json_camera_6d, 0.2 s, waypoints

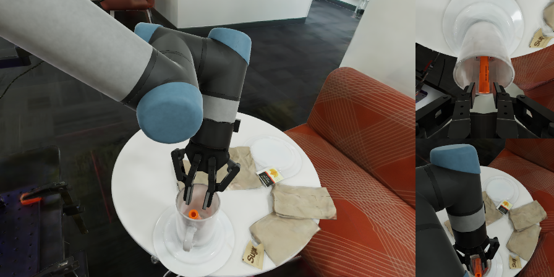R -18 112 498, -20 96 20, 96 23 -14, 27. Camera 577, 8 -74 -67
{"arm": {"position": [-0.018, 0.112, 0.498], "rotation": [0.176, -0.161, 0.971, 0.964, 0.227, -0.137], "gripper": 0.027}}

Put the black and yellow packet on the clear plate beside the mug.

{"arm": {"position": [-0.016, 0.100, 0.486], "rotation": [0.177, -0.160, 0.971, 0.964, 0.226, -0.138], "gripper": 0.027}}
